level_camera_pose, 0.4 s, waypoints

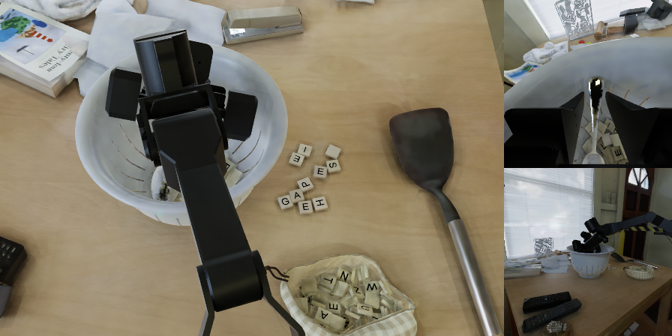R -95 629 517, -9 62 78, 97 22 -6, 32. Camera 742, 0 85 53, 100 0 0
R476657379491562578597522494032

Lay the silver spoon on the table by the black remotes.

R476659382490561578597522495032
